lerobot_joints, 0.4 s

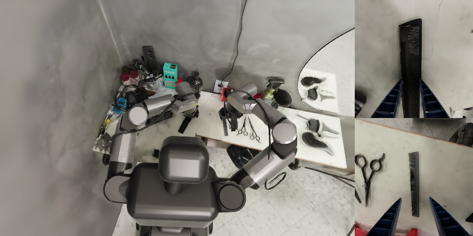R joints 64 -143 -72 -93 68 -73 -57, 427 -275 60, 6 0 -100, -5 100 0, 51. L joints -110 23 -87 -61 -77 -73 -127, 449 -58 18, 15 -7 -99, -42 -91 0, 29. Camera -104 -21 1075, 46 2 -89, 5 -100 0
{"right_j1.pos": 64.4, "right_j2.pos": -143.0, "right_j3.pos": -71.9, "right_j4.pos": -92.5, "right_j5.pos": 67.8, "right_j6.pos": -72.6, "right_j7.pos": -57.4, "right_grip.pos": 51, "left_j1.pos": -109.9, "left_j2.pos": 22.8, "left_j3.pos": -87.0, "left_j4.pos": -61.3, "left_j5.pos": -77.0, "left_j6.pos": -73.2, "left_j7.pos": -127.4, "left_grip.pos": 28}

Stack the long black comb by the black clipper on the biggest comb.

{"right_j1.pos": 64.2, "right_j2.pos": -143.0, "right_j3.pos": -71.7, "right_j4.pos": -92.5, "right_j5.pos": 67.6, "right_j6.pos": -72.5, "right_j7.pos": -57.5, "right_grip.pos": 52, "left_j1.pos": -110.2, "left_j2.pos": 23.0, "left_j3.pos": -86.7, "left_j4.pos": -61.3, "left_j5.pos": -76.9, "left_j6.pos": -73.5, "left_j7.pos": -127.3, "left_grip.pos": 49}
